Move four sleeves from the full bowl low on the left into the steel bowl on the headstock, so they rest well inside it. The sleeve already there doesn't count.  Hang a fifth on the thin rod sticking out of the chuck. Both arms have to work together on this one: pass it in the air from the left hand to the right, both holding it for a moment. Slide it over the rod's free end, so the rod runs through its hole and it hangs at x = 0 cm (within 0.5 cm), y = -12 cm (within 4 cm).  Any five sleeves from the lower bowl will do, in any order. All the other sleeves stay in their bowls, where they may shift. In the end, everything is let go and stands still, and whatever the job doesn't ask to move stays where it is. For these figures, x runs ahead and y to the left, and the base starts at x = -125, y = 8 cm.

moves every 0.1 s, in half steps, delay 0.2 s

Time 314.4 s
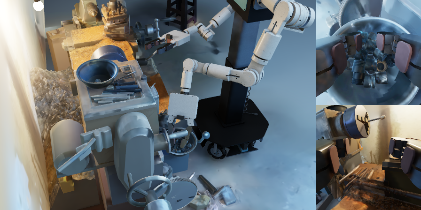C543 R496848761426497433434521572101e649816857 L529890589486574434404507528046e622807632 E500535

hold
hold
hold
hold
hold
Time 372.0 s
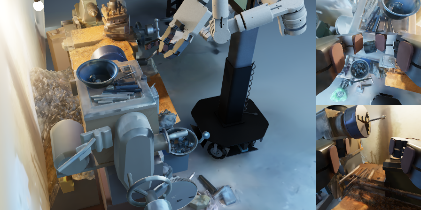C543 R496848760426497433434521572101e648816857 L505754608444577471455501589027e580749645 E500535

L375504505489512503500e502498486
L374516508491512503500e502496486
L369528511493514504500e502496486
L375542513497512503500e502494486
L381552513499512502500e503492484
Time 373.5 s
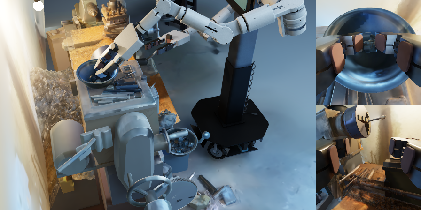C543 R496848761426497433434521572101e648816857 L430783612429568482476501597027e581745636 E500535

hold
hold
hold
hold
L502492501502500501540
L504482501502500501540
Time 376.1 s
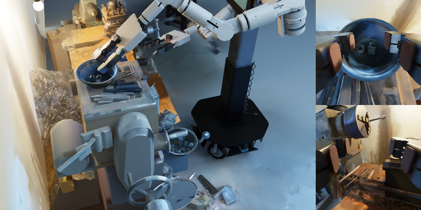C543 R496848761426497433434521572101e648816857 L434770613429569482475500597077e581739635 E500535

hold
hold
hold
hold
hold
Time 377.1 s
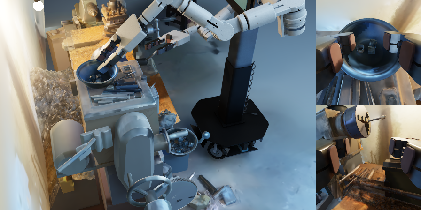C543 R496848761426497433434521572101e648816857 L434770613429569482475500597076e581739635 E500535

hold
hold
hold
hold
hold
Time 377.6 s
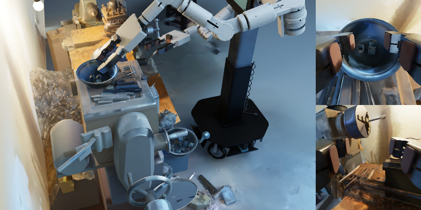C543 R496848761426497433434521572101e648816857 L434770613429569482475500597077e581739635 E500535

hold
hold
hold
hold
hold
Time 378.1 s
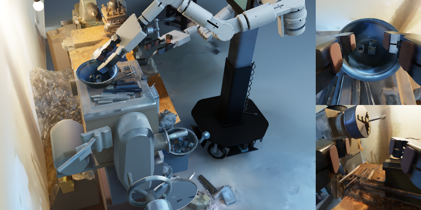C543 R496848761426497433434521572101e648816857 L434770613429569482475500597078e581739635 E500535

hold
hold
hold
hold
hold
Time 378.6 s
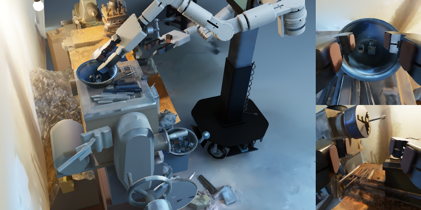C543 R496848761426497433434521572101e648816857 L434770613429569482475500597077e581739635 E500535

hold
hold
hold
hold
hold
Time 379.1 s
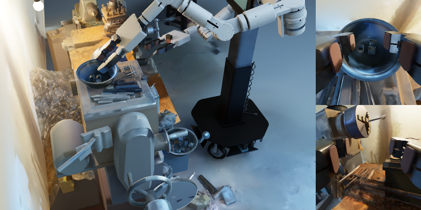C543 R496848761426497433434521572101e648816857 L434770613429569482475500597078e581739635 E500535

hold
hold
hold
hold
hold
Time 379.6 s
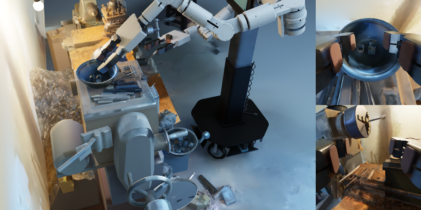C543 R496848761426497433434521572101e648816857 L434770613429569482475500597077e581739635 E500535

hold
hold
hold
hold
hold
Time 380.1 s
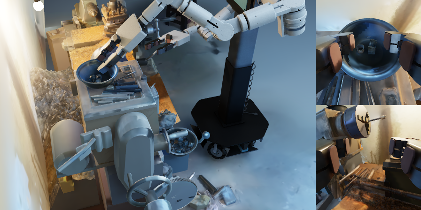C543 R496848761426497433434521572101e648816857 L434770613429569482475500597077e581739635 E500535

hold
hold
hold
hold
hold
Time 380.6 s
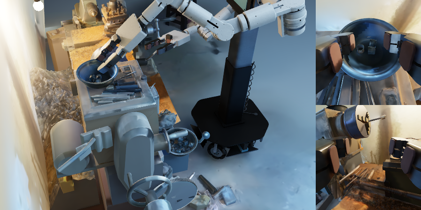C543 R496848761426497433434521572101e648816857 L434770613429569482475500597078e581739635 E500535

hold
hold
hold
hold
hold
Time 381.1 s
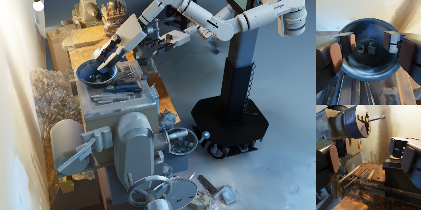C543 R496848761426497433434521572101e648816857 L434770613429569482475500597076e581739635 E500535

hold
hold
hold
hold
hold
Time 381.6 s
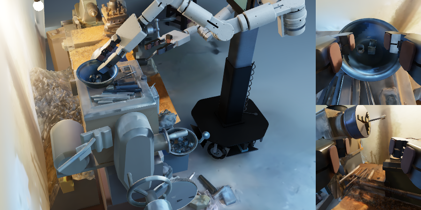C543 R496848761426497433434521572101e648816857 L434770613429569482475500597077e581739635 E500535

hold
hold
hold
hold
hold
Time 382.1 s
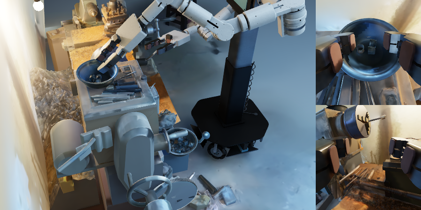C543 R496848761426497433434521572101e648816857 L434770613429569482475500597078e581739635 E500535

hold
hold
hold
hold
hold
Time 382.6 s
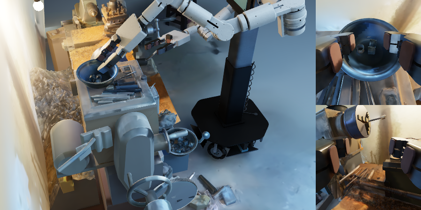C543 R496848761426497433434521572101e648816857 L434770613429569482475500597076e581739635 E500535

hold
hold
hold
hold
hold
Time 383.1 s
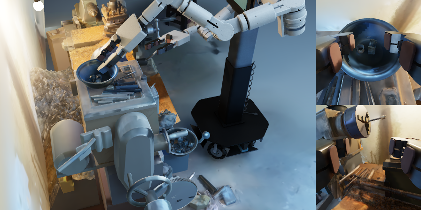C543 R496848761426497433434521572101e648816857 L434770613429569482475500597077e581739635 E500535

hold
hold
hold
hold
hold
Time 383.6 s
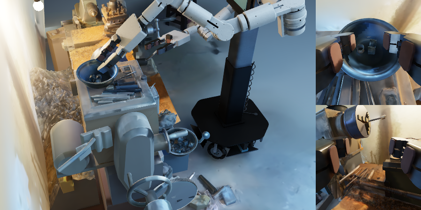C543 R496848761426497433434521572101e648816857 L434770613429569482475500597077e581739635 E500535

hold
hold
hold
hold
hold
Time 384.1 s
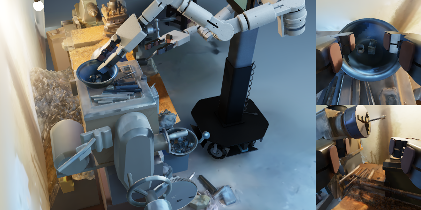C543 R496848761426497433434521572101e648816857 L434770613429569482475500597076e581739635 E500535

hold
hold
hold
hold
hold
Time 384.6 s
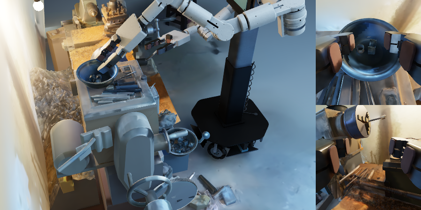C543 R496848761426497433434521572101e648816857 L434770613429569482475500597078e581739635 E500535

hold
hold
hold
hold
hold
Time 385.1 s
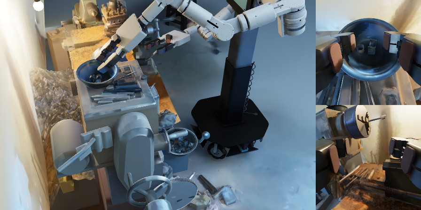C543 R496848761426497433434521572101e648816857 L434770613429569482475500597079e581739635 E500535

hold
hold
hold
hold
hold
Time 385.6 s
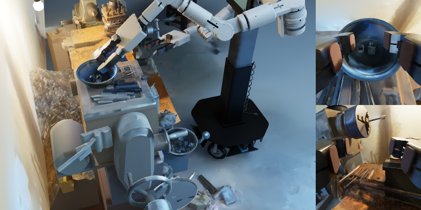C543 R496848761426497433434521572101e648816857 L434770613429569482475500597075e581739635 E500535

hold
hold
hold
hold
hold
